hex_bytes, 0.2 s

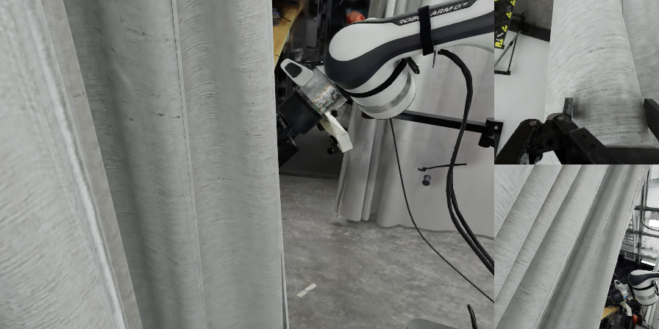R 4 398 676, -69 71 -11, 19 2 -98, 70. Camera 736, 0 51 86, 100 0 0

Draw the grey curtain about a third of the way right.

7C08E58408008008009DA
